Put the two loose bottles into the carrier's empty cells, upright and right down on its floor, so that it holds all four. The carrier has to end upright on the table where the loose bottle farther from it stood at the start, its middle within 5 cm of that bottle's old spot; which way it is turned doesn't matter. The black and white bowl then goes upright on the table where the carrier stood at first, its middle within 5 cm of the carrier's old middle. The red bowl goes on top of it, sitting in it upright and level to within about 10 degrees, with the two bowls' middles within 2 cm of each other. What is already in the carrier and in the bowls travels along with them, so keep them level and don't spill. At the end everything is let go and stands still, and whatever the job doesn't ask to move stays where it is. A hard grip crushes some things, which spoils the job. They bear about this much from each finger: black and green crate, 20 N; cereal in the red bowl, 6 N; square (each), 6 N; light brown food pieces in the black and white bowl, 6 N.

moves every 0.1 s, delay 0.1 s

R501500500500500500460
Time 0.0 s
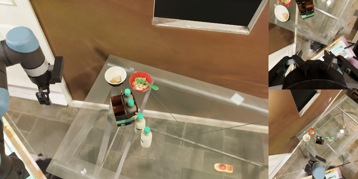C558 R419694372499600501502501400085

R503501500500500500460
R510504499500499500460
R517506498500498500476
R531511496500497500492
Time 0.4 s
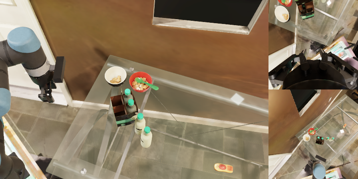C558 R422695372499600501503501400044

R541515495500496500500
R556520493500495500500
R562522492500494500500
R569524491500493500500
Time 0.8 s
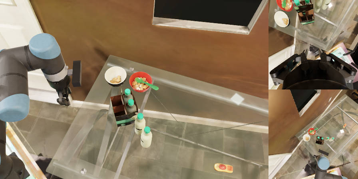C558 R440701370499600501509501400044

R570525492499493500500
R571526492499493500500
R571526492499493500500
R569525491500493500500
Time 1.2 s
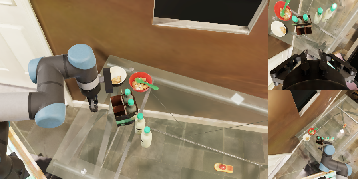C558 R465710367500600500518500402044

R568524491500494500500
R560522492500495500500
R554520493500495500500
R538515495500496501500
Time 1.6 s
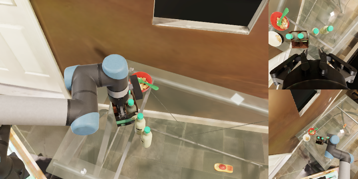C558 R488718364500600500525500403044

R529511496500497501500
R514506498
R508504499
R501503500
